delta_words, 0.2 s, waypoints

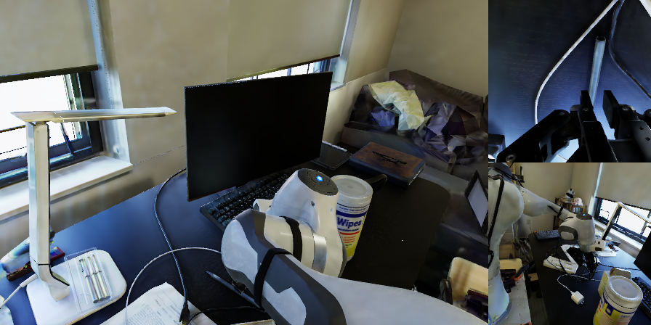R 37 578 490, -28 94 20, -57 1 -82, 19. Camera 616, 3 48 88, 100 -7 0

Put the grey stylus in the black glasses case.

R left 9 down 13 away 6 tipaway 0 close 1
